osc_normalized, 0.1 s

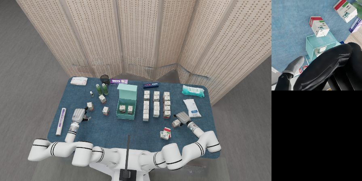R 340 -371 100, -19 43 -88, 85 52 7, 55, tips -22 90 129, -32 141 135, -30 88 80, -45 93 66, -61 88 57. L 314 353 212, 40 -59 -70, 90 11 42, 51, tips -4 84 133, 11 132 144, 18 90 83, 33 90 74, 51 91 69. Camera -86 -44 1317, 50 4 -86, 7 -100 0

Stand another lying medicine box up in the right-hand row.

[-0.003, 0.000, -0.033, 0.000, 0.000, 0.000, -0.23, 0.000, 0.000, 0.000, 0.000, 0.000, 0.000, 0.000, 0.000, 0.000, 0.000, 0.000, 0.000, 0.000, 0.000, 0.000, 0.000, 0.000, 0.000, 0.000, 0.000, 0.000, -0.08, 0.000, 0.000, 0.000, 0.000, 0.000, 0.000, 0.000, 0.000, 0.000, 0.000, 0.000, 0.000, 0.000, 0.000, 0.000]
